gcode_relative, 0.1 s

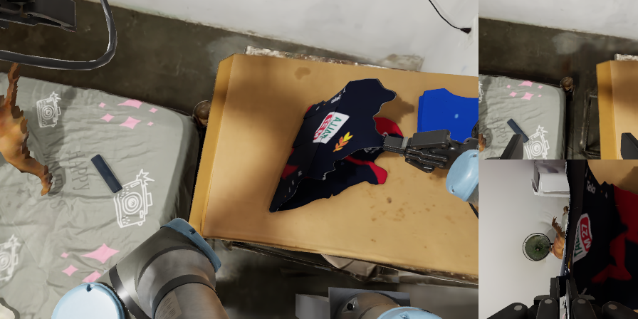R 340 -245 166, 28 93 -25, -7 -24 -97, 9. L 373 292 424, 48 -1 -88, -2 -100 0, 88. Camera 77 0 762, 34 6 -94, 7 -100 -4

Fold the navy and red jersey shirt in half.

T1 G91 G1 X-0.3 Y-0.6 Z-1.1 A0.2 B-0.1 C0.0 S0.2
